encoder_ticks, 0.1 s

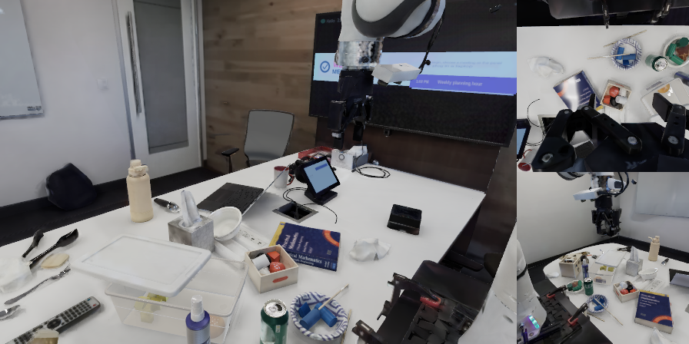R joints -5 -32 -6 -146 -7 115 -4, 370 -90 482, 0 -5 -100, 8 100 -5, 82. Camera 89 543 646, 62 -71 -34, -75 -67 3
1989,1687,1979,392,1970,3352,2003,82

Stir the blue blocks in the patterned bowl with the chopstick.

1973,1757,1960,388,2007,3389,2050,82
